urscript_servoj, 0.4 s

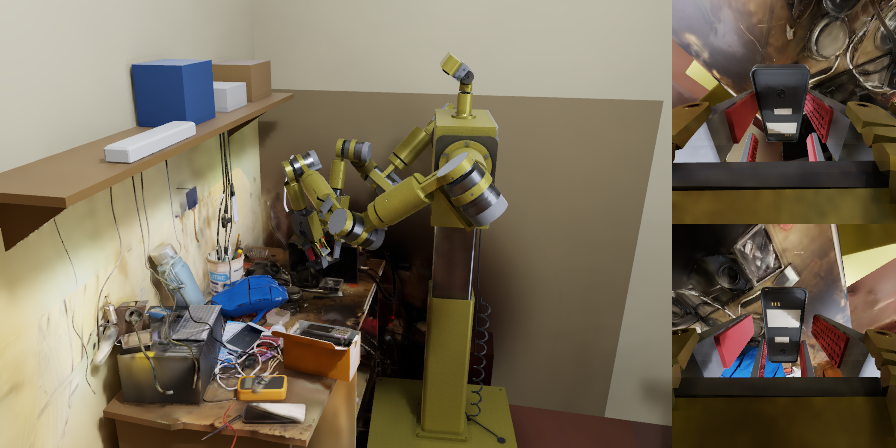R joints -48 106 -158 91 32 -108 26, 407 -24 166, 10 15 -98, -82 57 0, 64. L joints -140 -107 143 -64 -50 98 -117, 434 16 151, -20 -27 -94, 82 -58 -1, 50. Camera 126 1768 928, 13 -93 -34, -99 -14 0
servoj([-0.8394, 1.8528, -2.7515, 1.5908, 0.5594, -1.8899, 0.4617]) # right
rq_move(58) # right
servoj([-2.4492, -1.8735, 2.4999, -1.1137, -0.8739, 1.7112, -2.0496]) # left
rq_move(103) # left

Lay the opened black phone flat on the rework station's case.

servoj([-0.8623, 1.8662, -2.7354, 1.5760, 0.5296, -1.8933, 0.4385]) # right
rq_move(115) # left
